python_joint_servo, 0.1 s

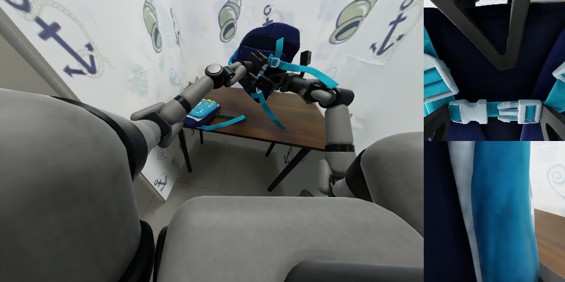R joints -14 27 18 -118 45 45 -31, 646 -213 236, 79 61 -1, 60 -78 -18, 44. L joints -50 10 -34 -86 -54 -20 -24, 652 -155 262, 55 -82 -18, 13 29 -95, 74. Torso joints 442. Base. Camera 62 62 426, 69 0 -72, 1 -100 0
right.servo_j([-0.240, 0.469, 0.322, -2.060, 0.787, 0.782, -0.540])
right.gripper.move(0.044)
left.servo_j([-0.872, 0.175, -0.592, -1.493, -0.944, -0.345, -0.421])
left.gripper.move(0.074)
torso.move(0.442)
base.move(0.000, 0.000, 0.000)

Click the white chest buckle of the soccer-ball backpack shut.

right.gripper.move(0.000)
left.servo_j([-0.877, 0.175, -0.588, -1.495, -0.938, -0.345, -0.428])
left.gripper.move(0.059)
